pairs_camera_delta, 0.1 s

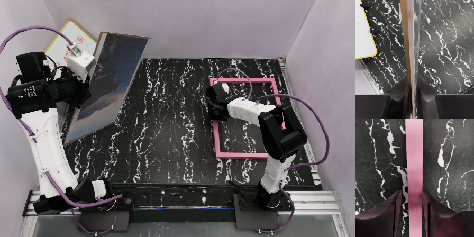R 172 -9 1079, 0 -1 100, 100 2 0, 31. L -280 -79 730, 34 -28 90, 83 53 -15, 5. Camera 957, 0 -51 -86

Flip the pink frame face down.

R: position x=+0 y=-30 z=-5 rotation rx=+7.1 ry=+0.2 rz=+0.4 grip=+1 | L: position x=-17 y=-2 z=+4 rotation rx=+3.6 ry=-14.3 rz=+16.1 grip=-5
